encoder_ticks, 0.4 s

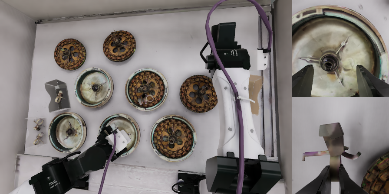R joints -2 121 102 -53 24 82, 470 -354 86, 24 -43 -87, -97 -9 -22, 10. L joints -60 82 60 -34 -9 -6, 186 18 121, 40 -41 -82, -77 -64 -5, 46. Camera 292 -197 698, 9 19 -98, 2 -98 -19
2020,3430,3203,1448,2323,2977,10,1360,2982,2728,1667,1947,1974,46

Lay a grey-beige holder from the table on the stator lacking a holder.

1997,3196,3026,1480,2236,2783,0,1220,2831,2546,1776,1896,2042,46
